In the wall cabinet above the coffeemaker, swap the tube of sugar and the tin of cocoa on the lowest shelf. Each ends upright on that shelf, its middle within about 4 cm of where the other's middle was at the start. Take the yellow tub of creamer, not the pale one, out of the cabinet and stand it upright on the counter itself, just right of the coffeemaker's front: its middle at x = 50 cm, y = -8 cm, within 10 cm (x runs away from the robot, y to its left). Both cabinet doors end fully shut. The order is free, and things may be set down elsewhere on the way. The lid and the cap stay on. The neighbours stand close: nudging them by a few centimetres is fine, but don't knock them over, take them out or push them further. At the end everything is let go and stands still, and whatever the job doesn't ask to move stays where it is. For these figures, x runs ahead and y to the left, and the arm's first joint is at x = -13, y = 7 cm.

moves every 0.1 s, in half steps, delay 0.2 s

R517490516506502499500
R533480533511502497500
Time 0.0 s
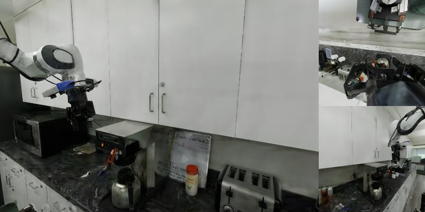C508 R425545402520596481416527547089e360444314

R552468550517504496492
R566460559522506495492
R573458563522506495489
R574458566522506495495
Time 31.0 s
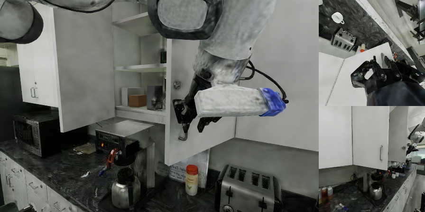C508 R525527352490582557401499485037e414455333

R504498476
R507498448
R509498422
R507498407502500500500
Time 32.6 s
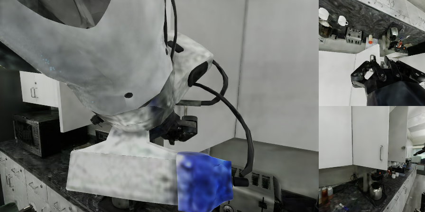C508 R503526331520556580403501523037e384444312

R443474597510514500500
R454476596506510501500
R463480592502508500500
R472482590500506502500
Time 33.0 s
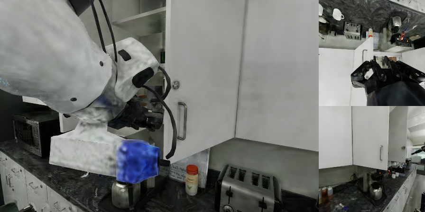C508 R494522345527549583405499531037e366445305

R476484591
R477484591
R480486590
R480486590498504501500
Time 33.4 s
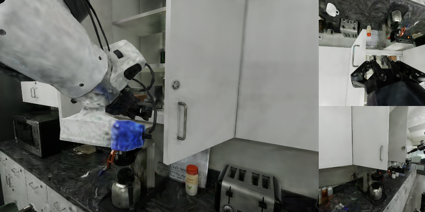C508 R489519359528549583406499533037e358446304

R480486590
R480484590
R480484590498504501500
R480484590
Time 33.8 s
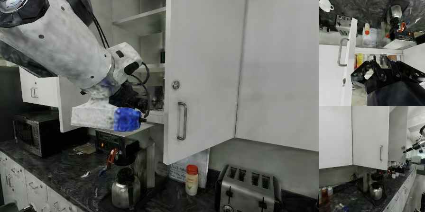C508 R486517373529549582406499533037e356447304

R482484590
R482484590498504501500
R482484590
R484484591498504501500
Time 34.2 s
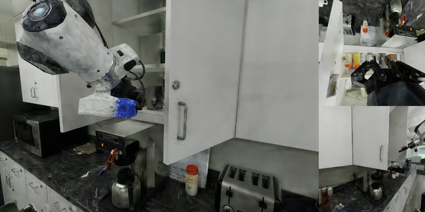C508 R483514387529550582406499534037e356447304

R488484592
R492482593498504501500
R497482596
R500484599497504503500
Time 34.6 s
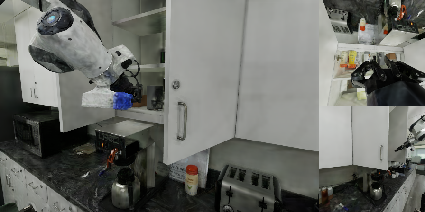C508 R479512400530551581406499535037e356446305

R506488602
R509490605
R515490607498504501507
R519492608498504501507
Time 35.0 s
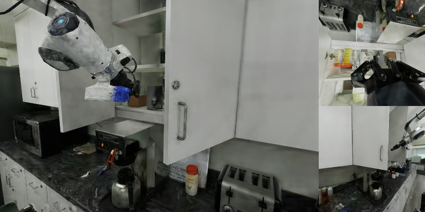C508 R476509412530551580407499536037e358445308

R522492611498504501510
R524494611500504502505
R528494612500504502509
R530494612500504500505
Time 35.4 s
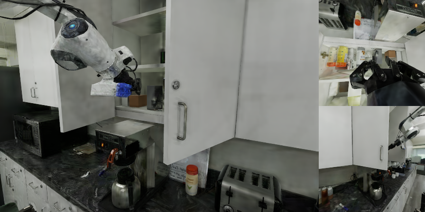C508 R475507427531552580407499536047e364444314

R534496613500504500511
R535496616500504500507
R537498616502504500513
R539498617502504500507
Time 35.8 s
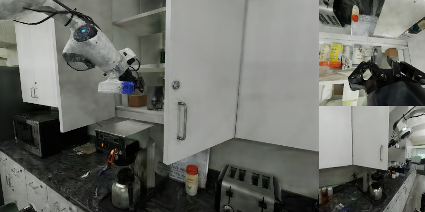C508 R476506439531552580407499537056e370443321

R539498617502504500513
R540498615502504500507
R536500589500502500505
R534502580500502498512
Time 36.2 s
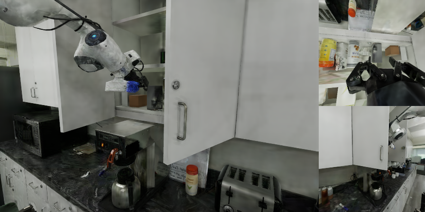C508 R478504455532551580408498538073e378443331

R532502572499502498513
R528500569499502498512
R524500562
R521502557
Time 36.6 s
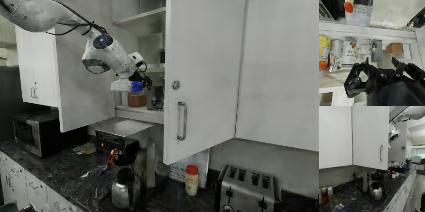C508 R481504464532550580408497539086e382445338

R521504548
R520504544
R519504540
R517504539
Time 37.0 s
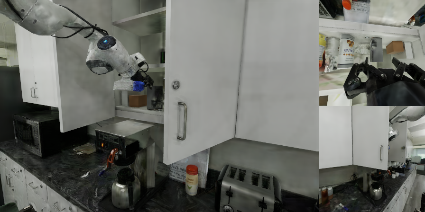C508 R482503471533550580408497539089e385446342

R515504539
R515504539
R515506532
R514506526
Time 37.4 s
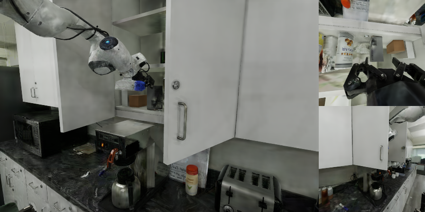C508 R483503474533550580408497539089e387447344

R513506522
R512506519
R510506517
R510506517
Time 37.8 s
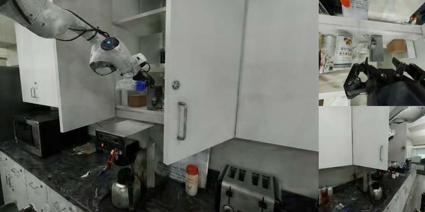C508 R483503476533550580408497539089e388448346

R509508515
R507506512
R505504505
hold
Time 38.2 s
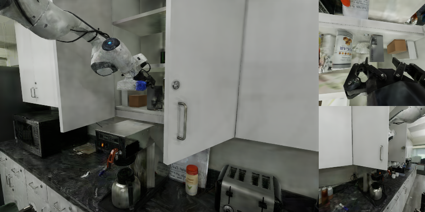C508 R484504477533550580408498539089e389448347

hold
R499496496
R499498496
R499498496
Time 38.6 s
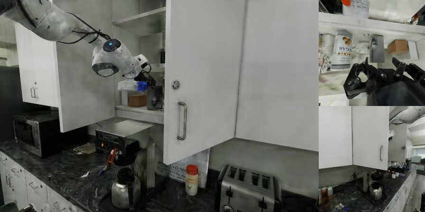C508 R485504478533550580408499539089e390449348

R497498495
R497498495
R497500497
R497498497
R497500497
R502510515
R511522532
R521534550
R531546567502502499500
R539550578
R541552582
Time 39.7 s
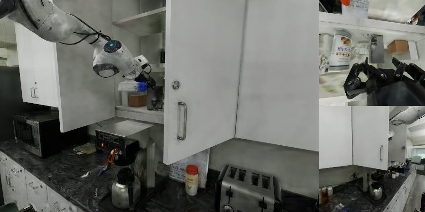C508 R485506481533551580408498539089e391450350

R541548582
R540542578
R535528560
R532524553
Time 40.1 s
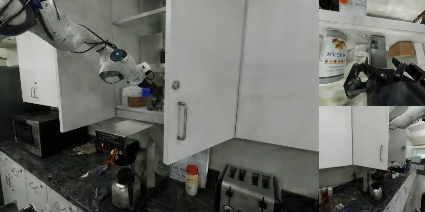C508 R489513490533551579408498540089e396455358

R527520548
R523516539
R519514530
R515510522
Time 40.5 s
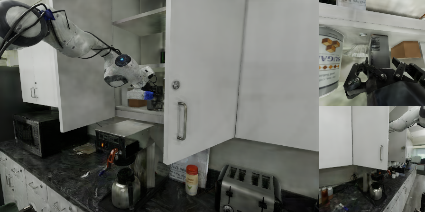C508 R492516496533550580408499539089e400459363

R513506515
R509506513
R510506511
R508506510
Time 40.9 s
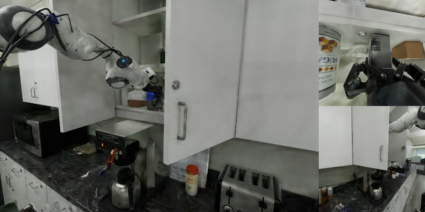C508 R493517498534550580408499539089e401461365

R508508508
R504506507
R503504505500500500460
R501500502500500500460
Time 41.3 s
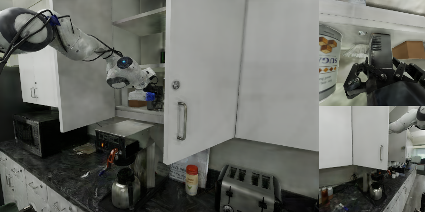C508 R493517498534550580408499540089e401462366

R500498500500500500460
R499496498500500500460
R499496498500500502460
R499496498500500502460
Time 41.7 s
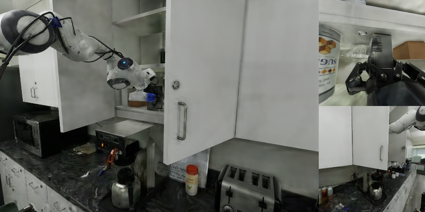C508 R494518499534550580408499540075e402462367

R499498498500500500460
R499498498
R499498498
R499498498
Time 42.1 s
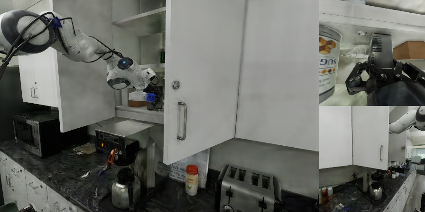C508 R494518499534550580409499540075e402462367

R499498498
R497476495
R496454491
R496454491
R492458492
R489470493
R489482493
R491488494
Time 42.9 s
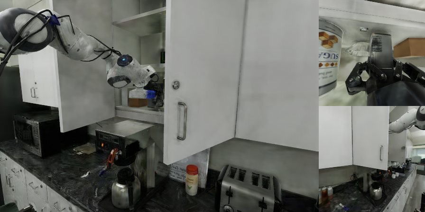C508 R495514499536549579409500541075e401462366

R491490494
R491490494
R491490494
R493494494
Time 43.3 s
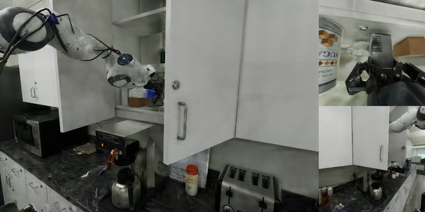C508 R494513499535549580409499541075e401461366

R495498497
hold
R500504500
R501504502
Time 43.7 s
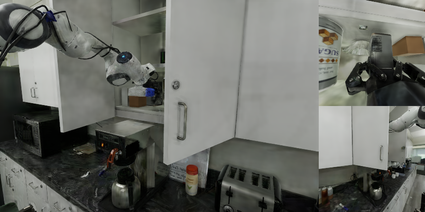C508 R493512498534550580408499540075e400460365

R503502503
R503500503
R503498503
R503498503
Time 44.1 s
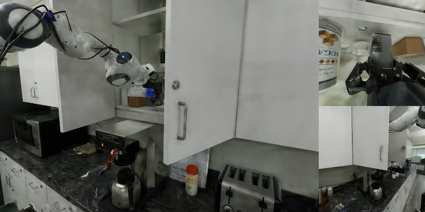C508 R493512498534550580408499540075e400460364

R503500503
R503500503
R490500483500490500490
R474500463500480500490
R457498440500468500490
R444492420502462500490
R434488409502458499490
R425486405502458499490
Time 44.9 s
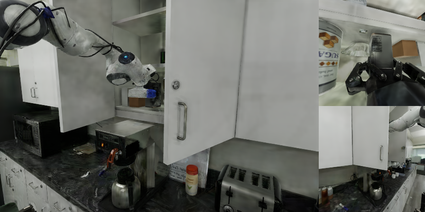C508 R491514495527551582405499532075e400458361

R420490406502458499490
R418494408502458499490
R419494410504458499490
R421494410504460499490
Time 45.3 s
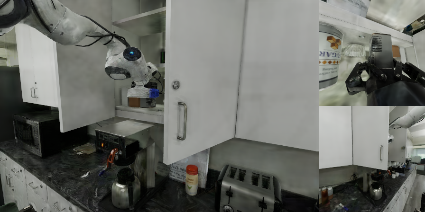C508 R483513482509551585401498511075e397452350

R427498412507462498490
R430502415507462498490
R443526430507470498490
R456548446505476497490
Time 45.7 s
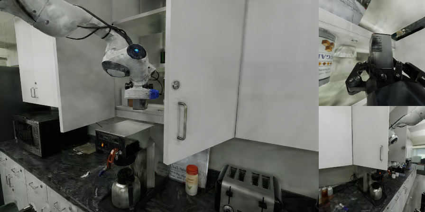C508 R473514470490552585401497490075e393448343

R471570468505486497490
R481574487505492497490
R490556500507496498490
R500546508509498498490
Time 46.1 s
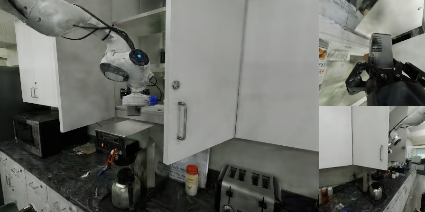C508 R467522461481553583402497479075e391447340

R505536512511500499490
R507530514511502499490
R509528513509502498490
R509522513509502498490
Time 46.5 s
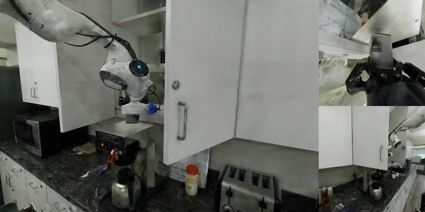C508 R466530460479553582403497477075e393447341

R509516513509502496490
R509514513509504496490
R510514511507504496490
R510514511507504496490
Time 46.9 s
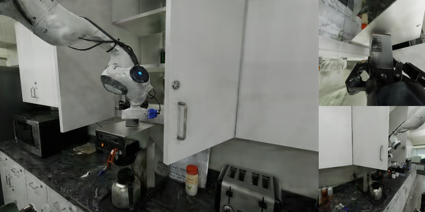C508 R466534460478552582403496476075e395448342

R509512513507504498490
R509506513507504498490
R511502513507504498490
R511498513507504496490
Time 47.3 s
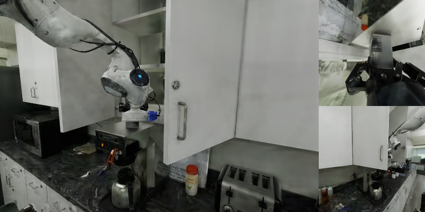C508 R465537460478552582403496476075e395449343

R511498513507504496490
R511498513507504496490
R509498513507504496490
R507500512507504498490
R504500509
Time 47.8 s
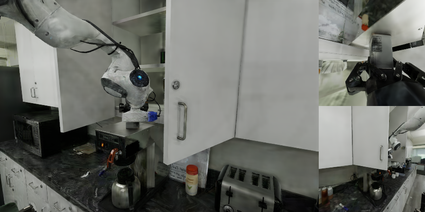C508 R466537461479552583403497477075e396449343

R503500505
hold
R502496499
R502496499
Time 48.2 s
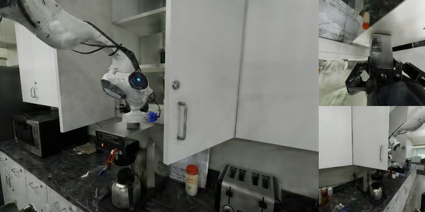C508 R466538462480550584402499478075e396449343

hold
hold
hold
hold
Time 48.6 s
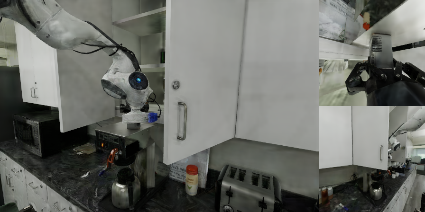C508 R467538462481550585402499478075e396449343

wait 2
R500496500500498500514
R500498500500498500514
R498498500500498500514
R497502497500498502508
R493510494
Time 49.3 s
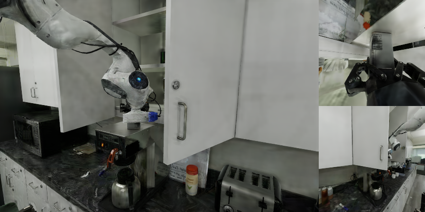C508 R467536462481549585402500478085e396449343

R494512492
R496514493
R496514493
R497512495
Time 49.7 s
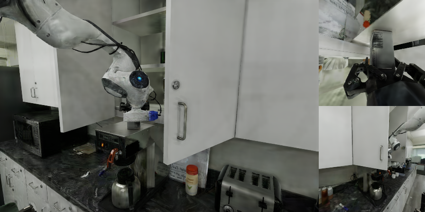C508 R467536463480549585403500478089e396449343

R499508498
R500504500
R501472494
R503440486
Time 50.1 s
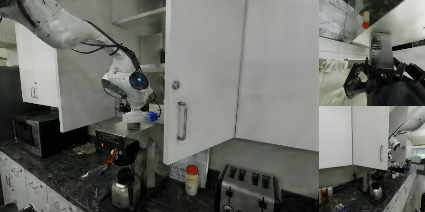C508 R467537462480549585403499478089e396449343

R507392479
R509354471
R522342468499508498500
R532346469500512498500
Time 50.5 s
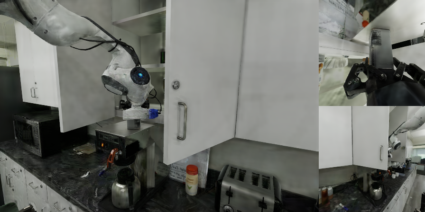C508 R467533461479549585403498477089e395448342

R551386476500522498500
R567424486502528500500
R586458494502532500500
R597474501502536500500
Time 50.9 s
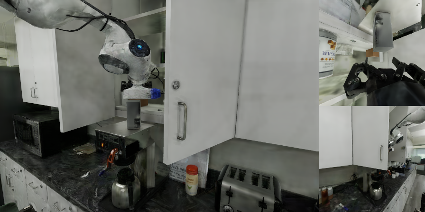C508 R473509456485548586401499483089e388445336

R605476507504540499500
R610472513506542499500
R611472517506542499500
R611470519508540500500
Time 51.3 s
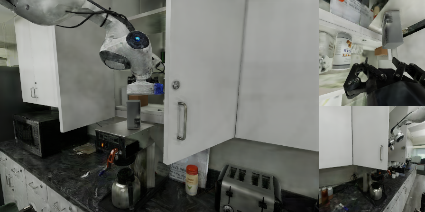C508 R485505454500548588400500500089e388445335

R608470521508540500500
R606472522508540500500
R581478524506530499500
R572480524506528499500
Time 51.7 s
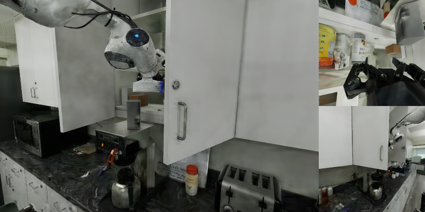C508 R500502453517546587402500519089e391446338

R567480523506526499500
R563480520506526499500
R555480520506522499500
R549482518506520499500
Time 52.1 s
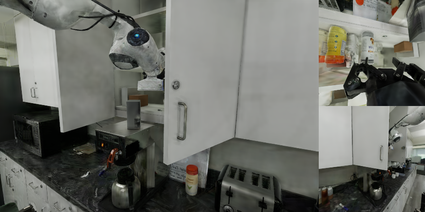C508 R508500454527545585405500530089e394448340

R543484517506516499500
R539486516506516499500
R535486517506514499500
R533488516504514499500
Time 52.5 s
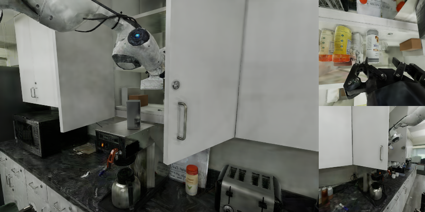C508 R515498454534544583407500538089e397449342

R531488516504514499500
R529488515504512499500
R523488516504510499500
R517490515504508499500
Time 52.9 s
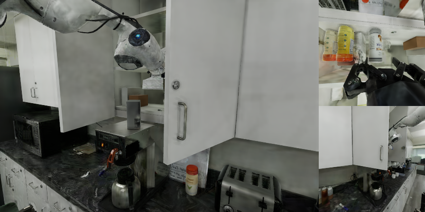C508 R518498454537544582409499542089e398450343

R515492514502508499500
R511492513502506499500
R511492513502506499500
R509492513502506499500
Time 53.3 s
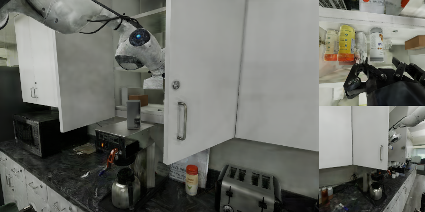C508 R519497455538543582410499543089e399450344

R509494513
R506496510
R505498505
hold
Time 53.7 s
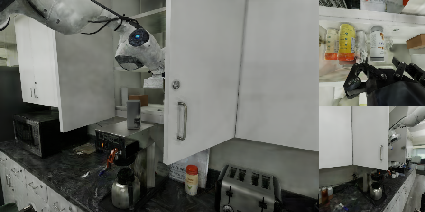C508 R520497456540543581411499545089e399450345

hold
hold
hold
R499500496
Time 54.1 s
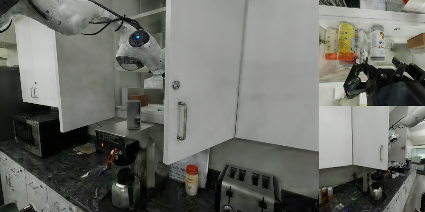C508 R521496457541542581411499546089e400451346

R499500496
R499500496
R499500496
R499500496
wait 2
R496500499
R496500499
R496500499
R507512520
R519524542
R530534563
R540542580
R546544588
